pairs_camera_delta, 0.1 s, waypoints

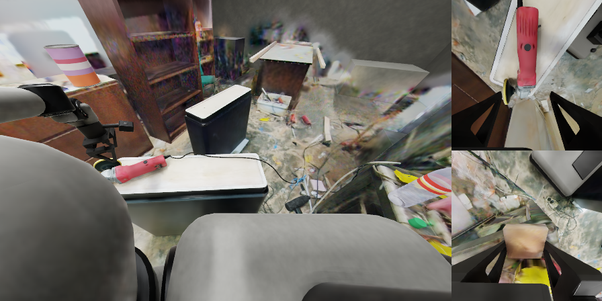R 574 402 277, -1 70 71, -63 -56 54, 64. L -436 6 490, -1 70 71, 50 62 -60, 87. Base. Camera 1202, 1 -70 -71

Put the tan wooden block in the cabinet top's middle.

R: position x=-3 y=-25 z=-18 rotation rx=-0.4 ry=-0.2 rz=-0.2 grip=-8 | L: position x=+1 y=+0 z=+1 rotation rx=-0.4 ry=+0.4 rz=-0.1 grip=+1 | base forward=+0 left=+0 turn_left=+0.0
